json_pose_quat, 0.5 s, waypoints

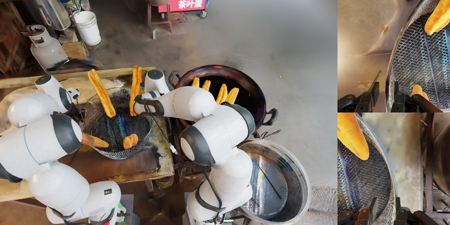R 508 29 198, 9 12 -99, 11 -99 -11, 34. L 459 439 189, 0 -7 -100, 11 -99 7, 29. Camera -116 -41 1182, 53 -3 -85, -3 -100 2
{"right": {"position": [0.508, 0.029, 0.198], "rotation": [0.056, -0.996, -0.053, -0.046], "gripper": 0.034}, "left": {"position": [0.459, 0.439, 0.189], "rotation": [0.035, 0.998, 0.057, -0.003], "gripper": 0.029}}

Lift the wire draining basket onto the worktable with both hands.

{"right": {"position": [0.503, 0.017, 0.174], "rotation": [0.048, -0.997, -0.057, -0.024], "gripper": 0.035}, "left": {"position": [0.455, 0.445, 0.189], "rotation": [0.032, 0.997, 0.065, -0.002], "gripper": 0.035}}
